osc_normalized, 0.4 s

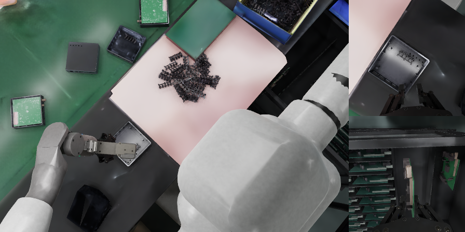R -67 -502 -81, 0 0 -100, 100 -5 0, 14. L 315 148 96, -24 -22 -95, -61 79 -3, 23. Camera 132 68 1154, 11 -12 -99, -73 -68 0

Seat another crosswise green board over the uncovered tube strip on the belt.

[-0.003, 0.001, 0.003, -0.001, 0.001, 0.002, 1.00, 0.078, 0.037, 0.009, 0.029, -0.032, -0.350, 0.37]
